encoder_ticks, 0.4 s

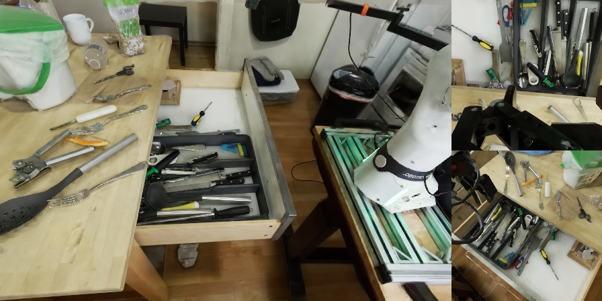R joints -10 -22 -6 -124 -3 109 -24, 451 -146 331, 13 -4 -99, -14 99 -6, 83. Camera 499 358 457, -6 -66 -75, -100 0 7
1931,1794,1976,640,2015,3292,1772,83

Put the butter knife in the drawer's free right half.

1876,2158,1986,957,2120,3360,1537,83
